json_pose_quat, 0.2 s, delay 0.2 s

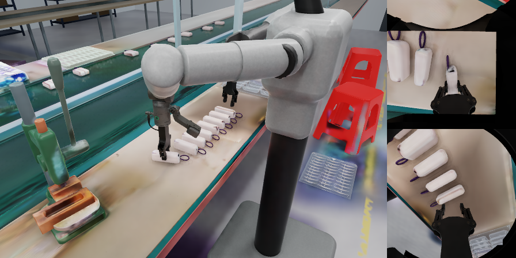R 337 -190 63, 5 11 -99, 90 -43 -1, 49. L 363 271 27, 0 0 -100, -36 93 0, 28. Camera -182 887 640, 48 -71 -52, -83 -55 -2
{"right": {"position": [0.337, -0.190, 0.063], "rotation": [0.036, -0.843, -0.534, -0.050], "gripper": 0.049}, "left": {"position": [0.363, 0.271, 0.027], "rotation": [0.003, -0.183, 0.983, 0.002], "gripper": 0.028}}

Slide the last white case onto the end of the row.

{"right": {"position": [0.341, -0.197, 0.065], "rotation": [0.034, -0.774, -0.630, -0.041], "gripper": 0.050}, "left": {"position": [0.347, 0.249, 0.026], "rotation": [-0.003, -0.080, 0.997, -0.001], "gripper": 0.022}}
